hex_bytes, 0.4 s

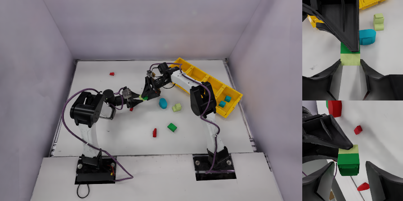R -24 840 533, -83 51 -21, 47 85 22, 54. L -55 846 523, 96 2 30, 29 11 -95, 31. Camera 931, 1 86 51, 100 -1 0

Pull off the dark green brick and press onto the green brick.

82B7DC7E28008008006DC800800800800800800FFF
